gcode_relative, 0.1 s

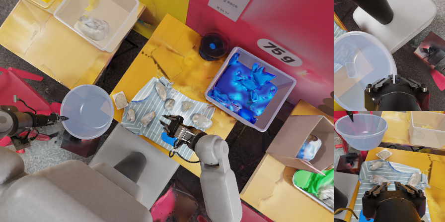R 303 12 124, -2 67 -74, 99 13 9, 18. L 64 353 106, 21 -17 -96, -76 59 -27, 4. Camera 298 -25 972, 5 4 -100, 57 -82 0

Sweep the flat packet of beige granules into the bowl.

T1 G91 G1 X1.0 Y10.9 Z-3.2 A-0.1 B0.1 C2.5 S18.2
T2 G91 G1 X-14.7 Y0.2 Z-5.0 A0.0 B0.1 C0.8 S0.0
